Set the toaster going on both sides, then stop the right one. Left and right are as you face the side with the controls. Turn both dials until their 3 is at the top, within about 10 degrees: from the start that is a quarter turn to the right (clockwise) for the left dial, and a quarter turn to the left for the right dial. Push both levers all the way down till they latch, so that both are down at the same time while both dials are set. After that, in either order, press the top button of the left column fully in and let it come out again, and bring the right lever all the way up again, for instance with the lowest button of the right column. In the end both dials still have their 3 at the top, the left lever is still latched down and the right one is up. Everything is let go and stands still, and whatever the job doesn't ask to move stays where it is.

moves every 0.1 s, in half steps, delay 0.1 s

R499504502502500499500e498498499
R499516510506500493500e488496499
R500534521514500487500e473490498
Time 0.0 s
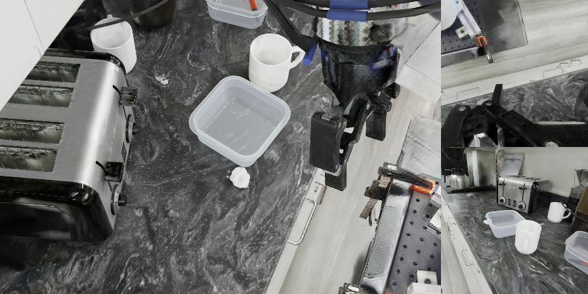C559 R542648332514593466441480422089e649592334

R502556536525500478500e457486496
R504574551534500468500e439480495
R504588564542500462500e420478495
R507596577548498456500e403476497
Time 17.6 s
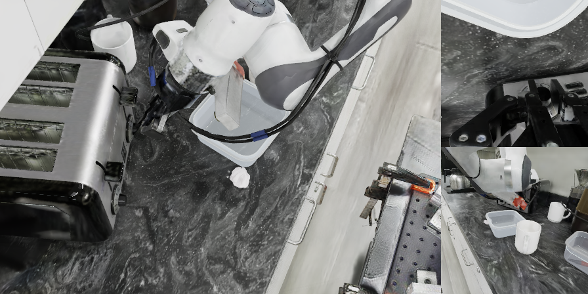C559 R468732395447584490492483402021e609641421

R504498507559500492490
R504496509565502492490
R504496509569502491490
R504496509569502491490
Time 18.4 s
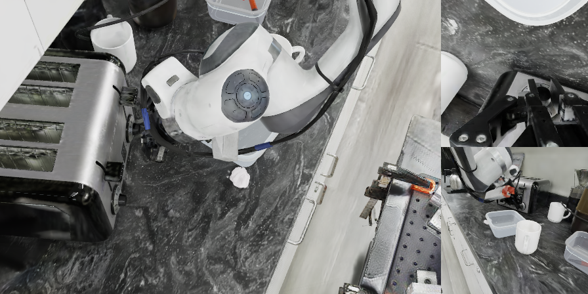C559 R468731396451579538493540408021e595624409

R504496507542502498490
R504496507525502499490
R504496507513502500490
R505496506508502500490
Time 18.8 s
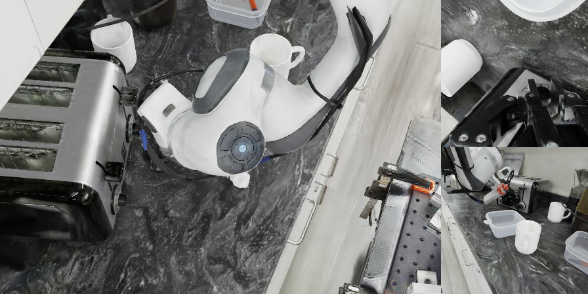C559 R468731396452571552494556418021e589619402

R505496506506502500490
R505496506506502500490
R505496506506502500490
R505496506
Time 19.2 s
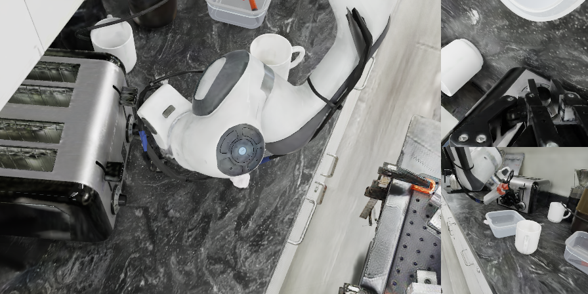C559 R468731396453570553494557418021e589619402

R505496506
R505496506
R505496506
R505496506
R505498506502502501525
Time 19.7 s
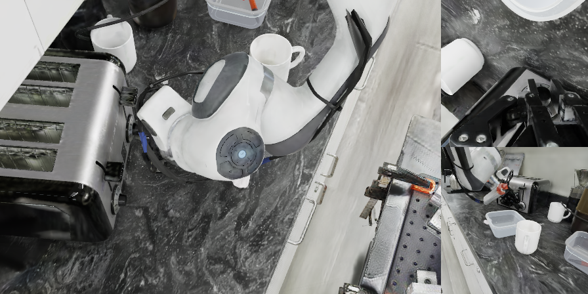C559 R468731396453570554494558419021e588619401

R507496506502502501525
R513496504502502501525
R513498498499500502515
R517498491487498502505
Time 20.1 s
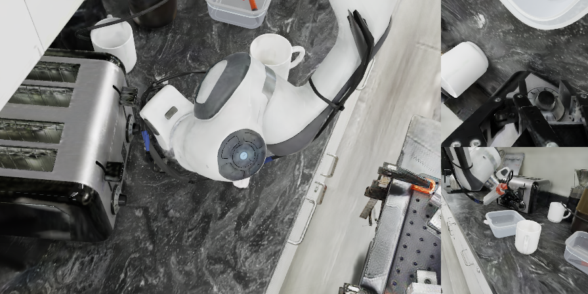C559 R469731398454569556492560420044e589618401

R519496487474498503500
R513496483455496505500
R508496481440496505500
R501494484433496507500
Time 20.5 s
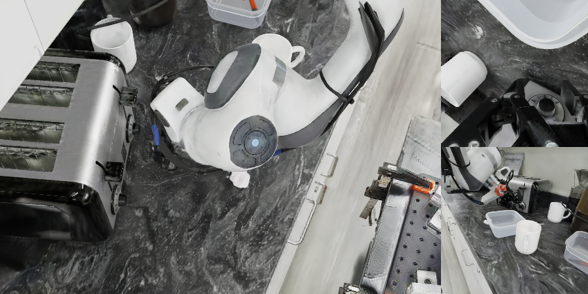C559 R473731398453573550490552415046e593616402

R491494481429494506500
R480494475427492508500
R469492476426492512500
R458488479427492514500
